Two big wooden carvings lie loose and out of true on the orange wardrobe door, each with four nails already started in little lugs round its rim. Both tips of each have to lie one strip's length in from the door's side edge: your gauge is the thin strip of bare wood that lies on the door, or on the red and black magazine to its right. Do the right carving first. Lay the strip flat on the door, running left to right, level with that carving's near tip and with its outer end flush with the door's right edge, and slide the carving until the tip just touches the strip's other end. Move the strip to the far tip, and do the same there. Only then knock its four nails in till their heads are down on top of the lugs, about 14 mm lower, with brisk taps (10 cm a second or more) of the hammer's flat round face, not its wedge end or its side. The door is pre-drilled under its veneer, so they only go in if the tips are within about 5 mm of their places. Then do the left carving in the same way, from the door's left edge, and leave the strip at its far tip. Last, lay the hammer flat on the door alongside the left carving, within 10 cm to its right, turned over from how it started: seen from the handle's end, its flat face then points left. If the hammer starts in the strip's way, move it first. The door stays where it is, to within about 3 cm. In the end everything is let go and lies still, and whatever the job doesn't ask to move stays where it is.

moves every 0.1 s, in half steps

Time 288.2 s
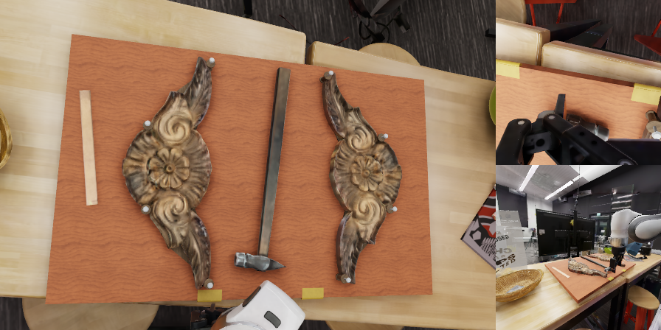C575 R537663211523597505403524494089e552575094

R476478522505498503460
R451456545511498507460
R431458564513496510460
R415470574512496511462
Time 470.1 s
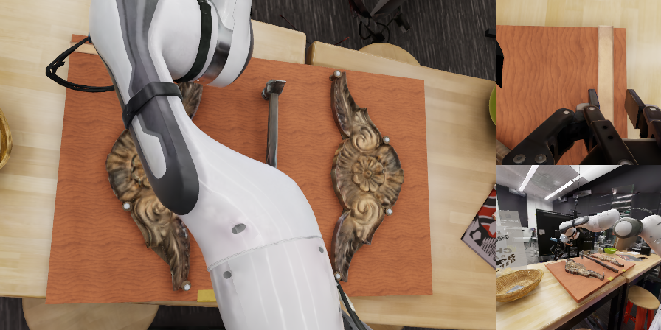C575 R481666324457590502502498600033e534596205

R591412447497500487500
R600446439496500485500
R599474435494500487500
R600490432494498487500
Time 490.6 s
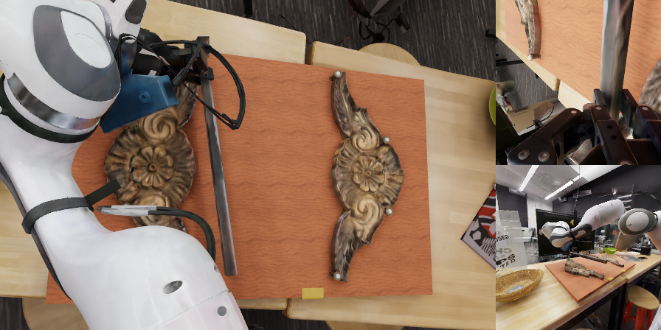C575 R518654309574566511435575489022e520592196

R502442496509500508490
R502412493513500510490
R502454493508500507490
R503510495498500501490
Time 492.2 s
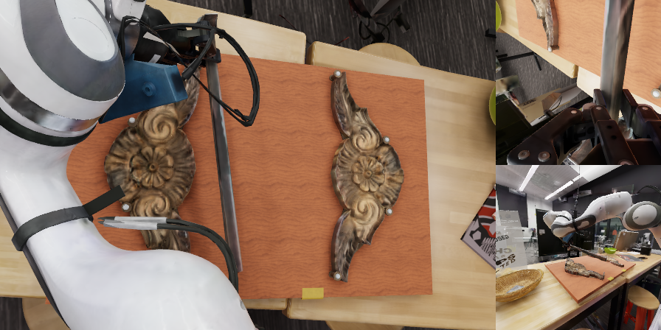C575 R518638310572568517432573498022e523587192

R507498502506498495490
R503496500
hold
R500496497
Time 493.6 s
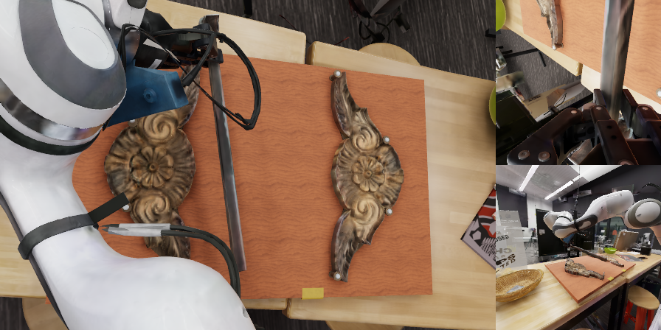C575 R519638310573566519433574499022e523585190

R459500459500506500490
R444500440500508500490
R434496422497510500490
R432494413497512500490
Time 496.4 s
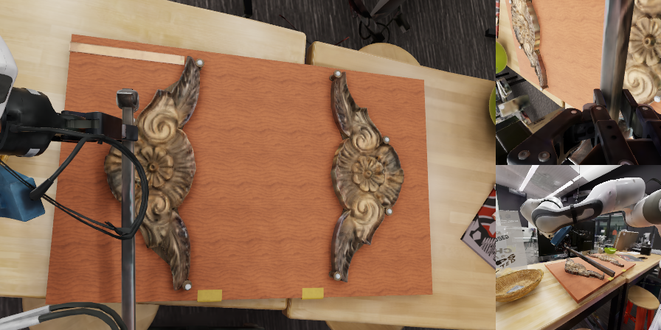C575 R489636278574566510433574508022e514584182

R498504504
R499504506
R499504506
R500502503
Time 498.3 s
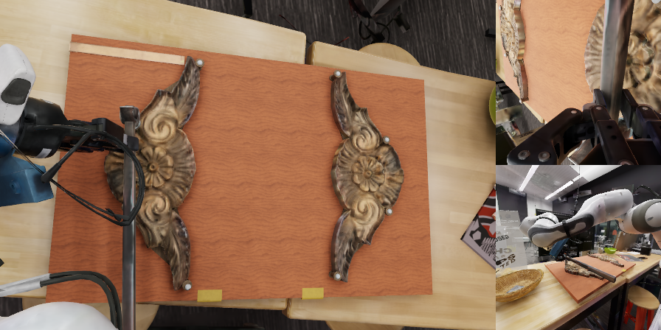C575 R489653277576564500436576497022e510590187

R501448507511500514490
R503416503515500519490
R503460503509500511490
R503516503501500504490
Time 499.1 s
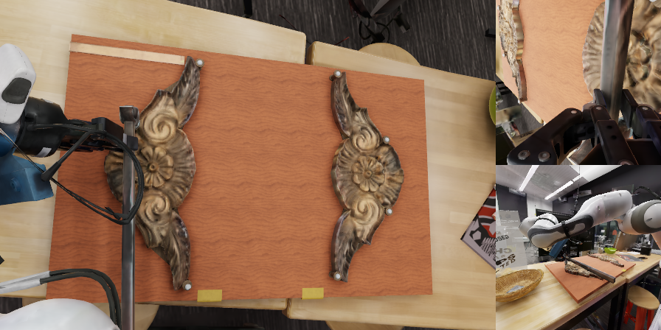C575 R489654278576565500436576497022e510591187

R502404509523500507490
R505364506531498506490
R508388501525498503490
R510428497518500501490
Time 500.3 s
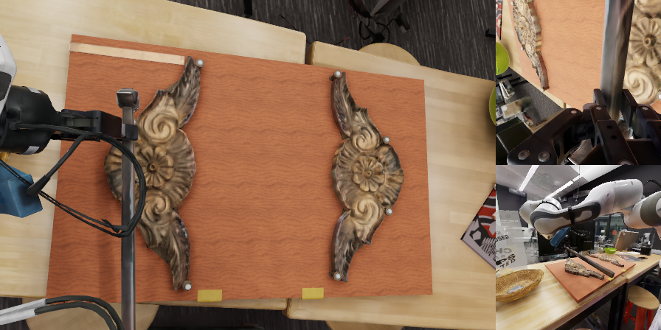C575 R489637279575565509434575508022e513585183

hold
hold
hold
R500504503
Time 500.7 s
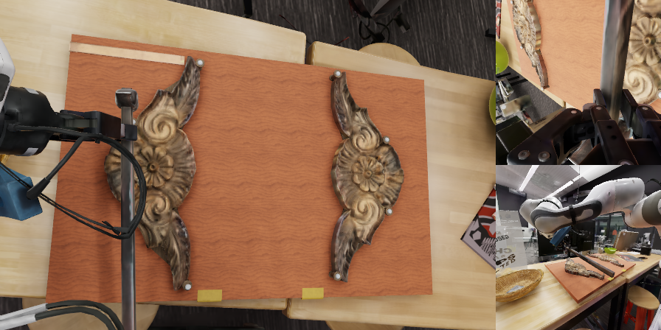C575 R489636279575566510434574508022e514584182

R501504502
R501504502
hold
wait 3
R500500472498504501490
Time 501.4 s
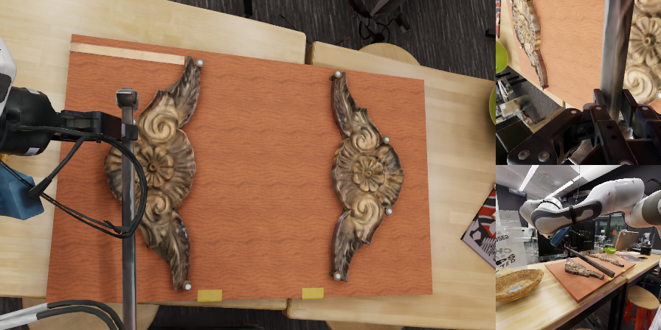C575 R489637279575566510434574508022e514584182

R496502441498506501490
R495504411498508501490
R498502414498508501490
R498502402496510501490
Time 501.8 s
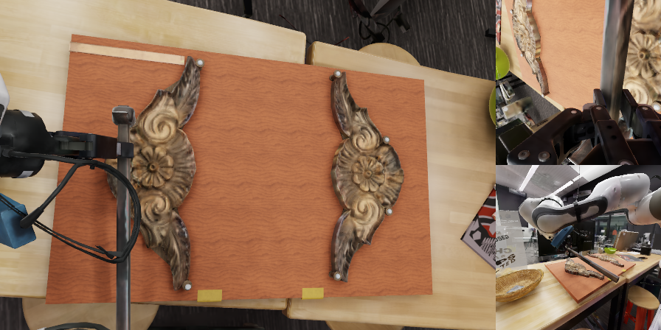C575 R488637271575566509434574510022e516580179

R501502393496512501490
R502504385496514501490
R502504398496514501490
R504502407494512499490
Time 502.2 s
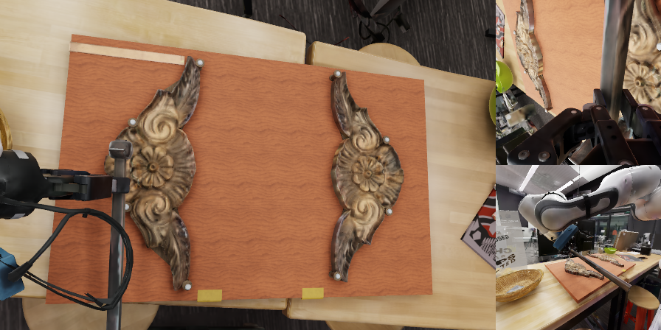C575 R487638259575566507434574513022e519576173

R505502417494512499490
R504502425493510501490
R502500432493510501490
R501500440494510502490
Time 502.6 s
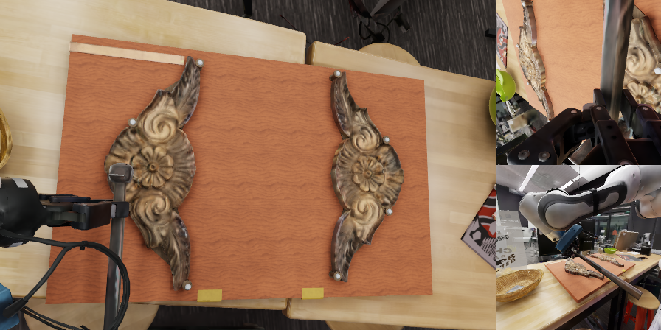C575 R487638252575566505434574515022e521573170

R500498446496510501490
R501498450494508499490
R501498453494508499490
R499498454493508501490
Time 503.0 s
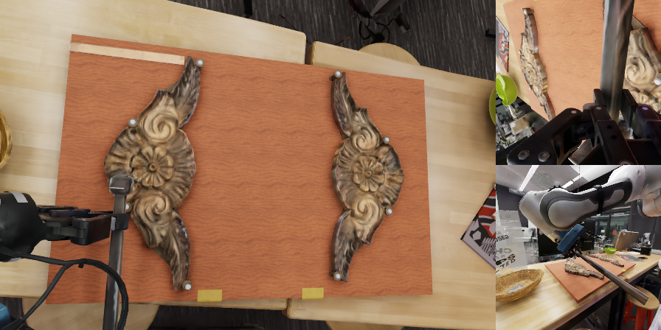C575 R488639248575566505435574516022e522572168

R499498454493508501490
R499496460493508501490
R499496464493508501490
R499496470493508501490
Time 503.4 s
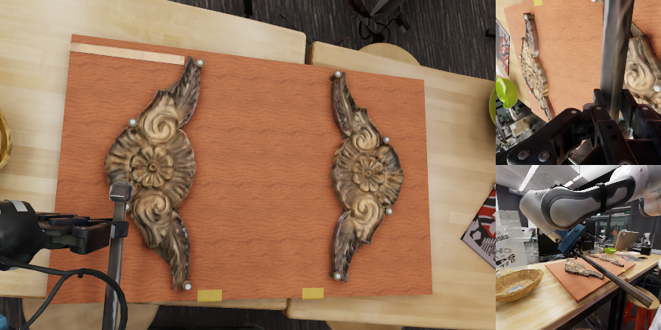C575 R488639246575566504435574516022e523571167

R499496473493506501490
R498496476493506501490
R498496476493506501490
R498496481496506501490
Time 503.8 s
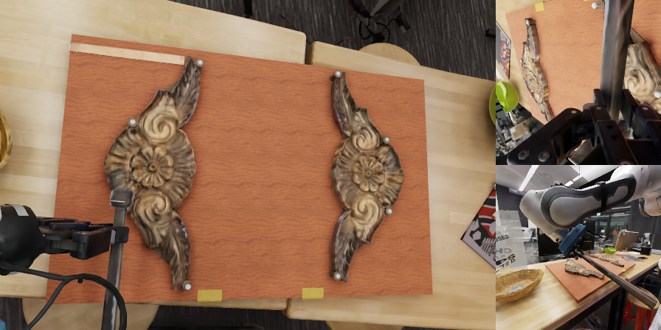C575 R488639243575566501435574516022e523571167

R498496488
R497496497
hold
R498498504
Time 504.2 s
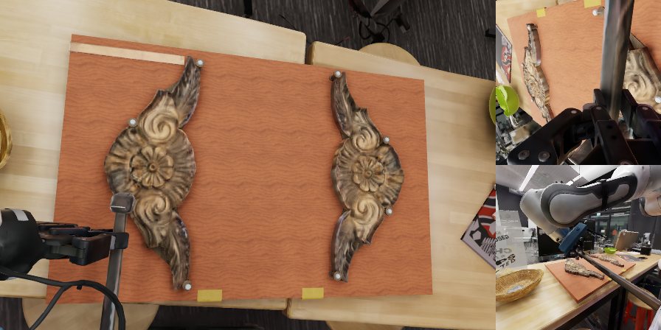C575 R488638242575566500435574516022e523571167

R497500503
R497500503
R497500503
R497500503
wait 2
R498502501
R498504501
R495518497492498509490
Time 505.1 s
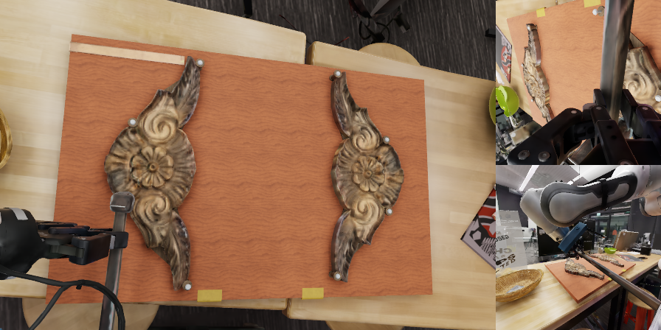C575 R488638242575566500435574517022e523571167

R492530491484498518490
R492558493482498512490
R494580505481498502490
R497600513482496494490
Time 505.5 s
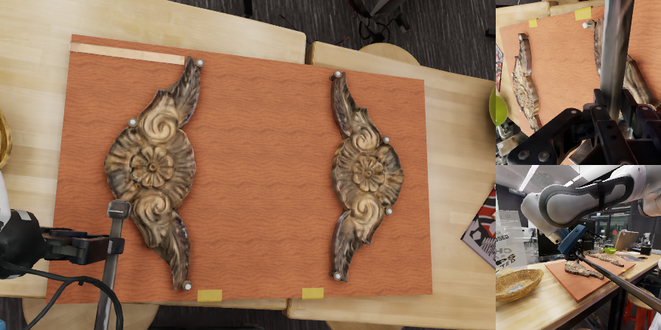C575 R486644240573568493433573512022e521572168

R495614517483496488490
R498586517487496493490
R500530513497496503490
R502476512506496513490
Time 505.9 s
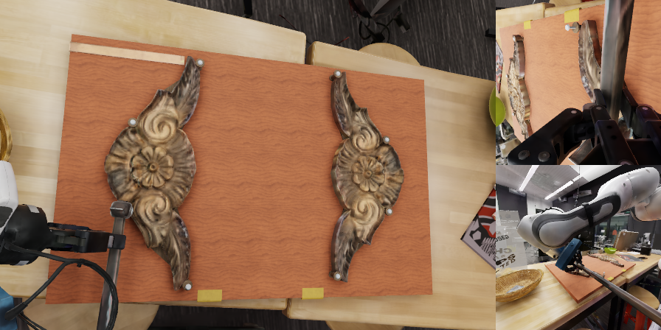C575 R486656240577563489437577507022e516577173

R505434509514496520490
R511410504516496523490
R510458502509496514490
R510516502498496504490
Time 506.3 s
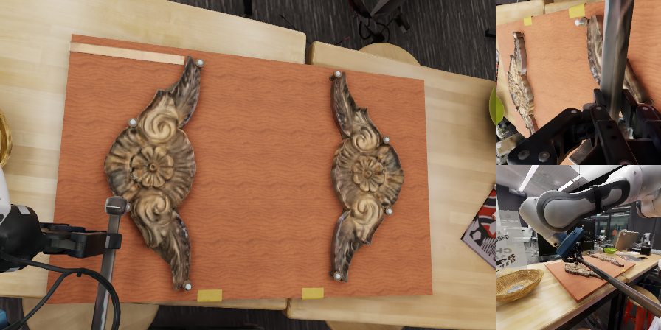C575 R485645241572569494432572512022e520573170

R508574504489496493490
R505608506483496485490
R502592509487496490490
R504520512499496496490
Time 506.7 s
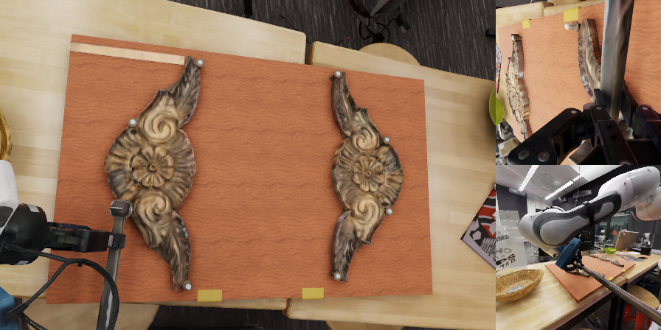C575 R486656240576564490437577507022e517576172

R507446515513496503490
R509398518523496507490
R517366515529496505490
R521392506524496501490
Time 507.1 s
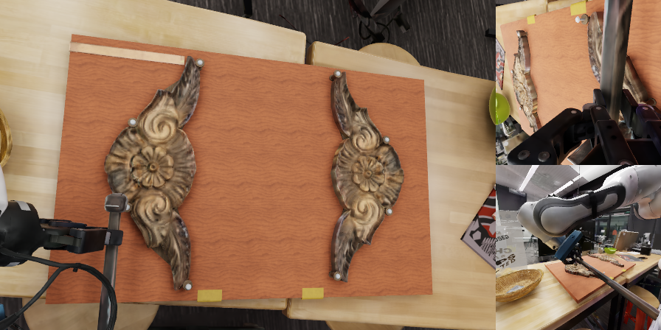C575 R485645242574567494435574513023e519574171

R517430502517496499490
R514470501510496497490
R512492506506496495490
R512498506505494493490
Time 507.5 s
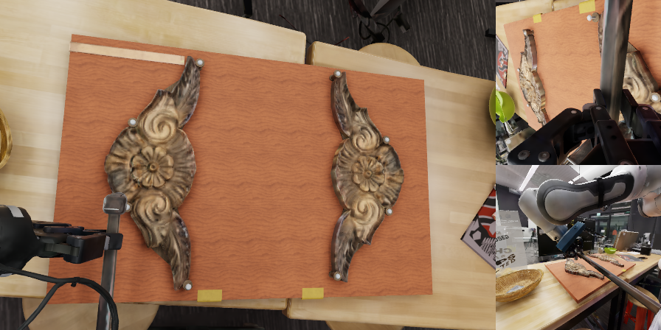C575 R486638242573568497433573516022e522572168

R512498506505494493490
R511500504503496495490
R510500502
R507498502
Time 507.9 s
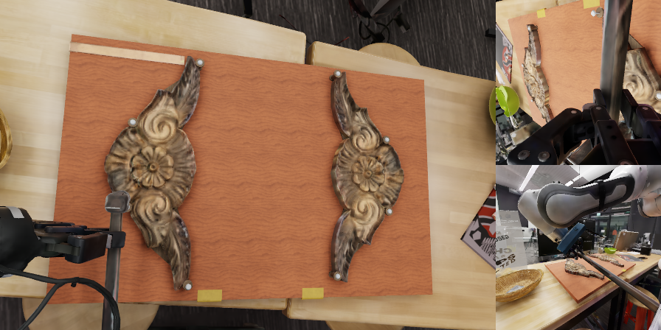C575 R487639242576566499435575516022e522572168

R506498501
R503498500
hold
hold
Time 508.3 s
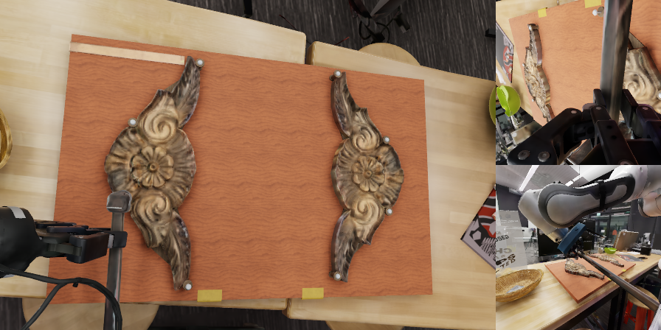C575 R487638242576565499436575516022e522572168

hold
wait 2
R498504501
R498502501
hold
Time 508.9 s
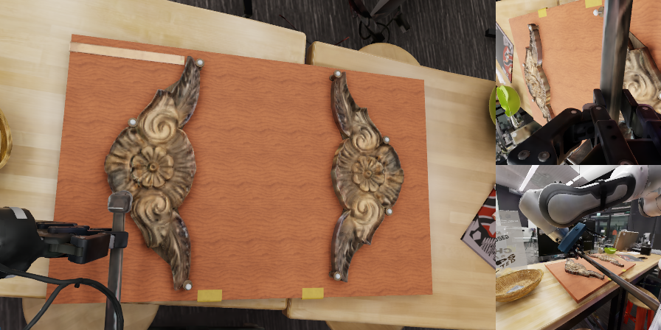C575 R488638242576565499435575516022e522571167

hold
hold
R517500476501504502490
R535500451498508501490
R545500435498512501490
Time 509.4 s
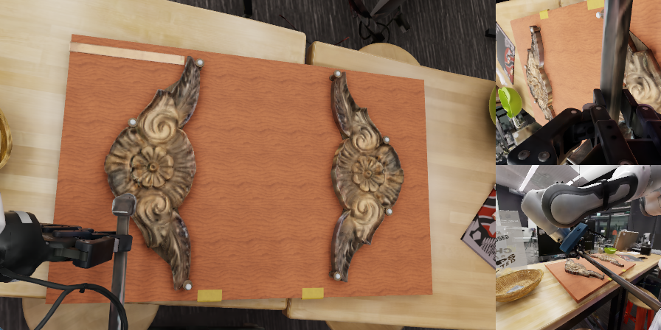C575 R490638240576565499436575517022e524570166

R553502419497514503490
R559502411498516504490
R558502412497516505490
R558502409497516505490
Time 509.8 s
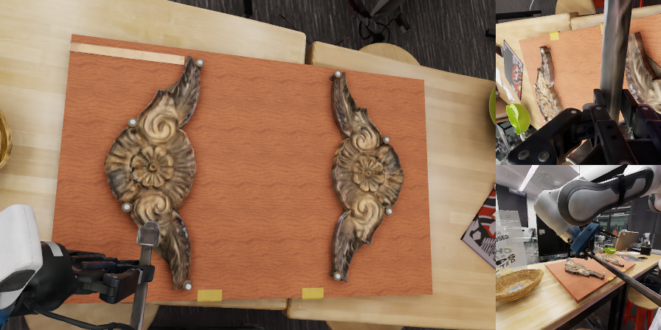C575 R497638231576565494437575520022e530566160

R558502412497516505490
R553504416498516504490
R538504436498512504490
R530504445498510504490
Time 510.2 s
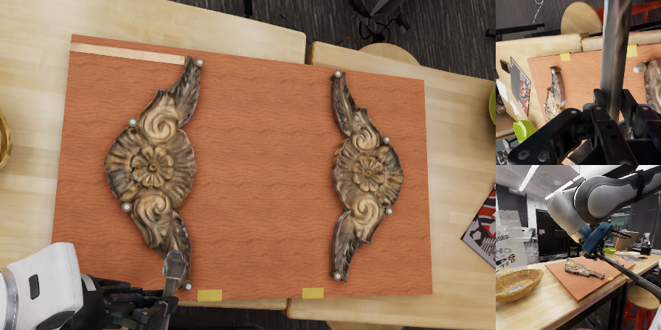C575 R505638220575565489438575524022e538563154

R523504453497510505490
R520504455497510505490
R517502461497510505490
R514502466498510504490
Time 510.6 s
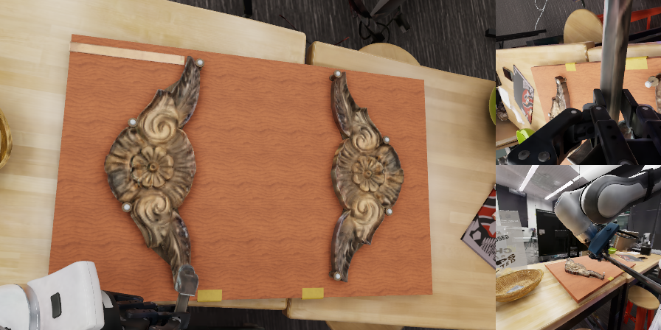C575 R509638215575565487439575525022e542562150

R509500470498508504490
R507500471498508504490
R506500472497508505490
R504500473497508505490
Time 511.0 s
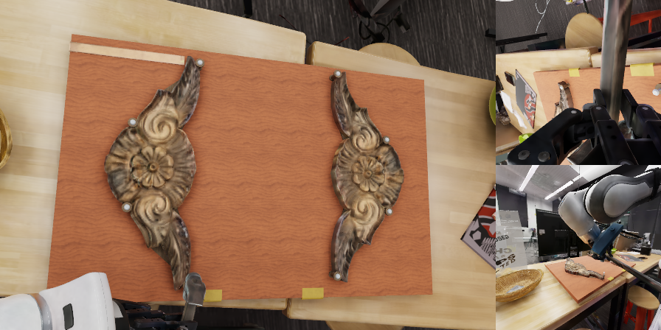C575 R512638212575565485440575526022e544561147

R501500476497508505490
R498500481498506504490
R496500485498506504490
R493498488498506504490
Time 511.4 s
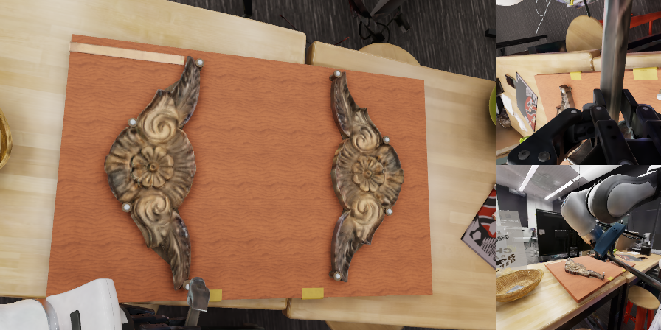C575 R513638210574565485440575527022e546561146

R492498491497506505490
R491498492497506505490
R491498492497504505490
R492498493
